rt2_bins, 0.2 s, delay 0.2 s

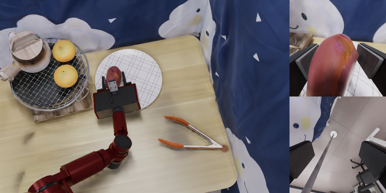R 289 -433 206, -1 0 -100, 61 -79 0, 78. L 555 119 77, 93 9 -34, 14 -98 12, 61. Camera 48 39 1259, 35 -2 -94, -6 -100 0

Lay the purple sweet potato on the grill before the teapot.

0 128 128 128 128 128 128 1 123 127 163 106 115 135 74
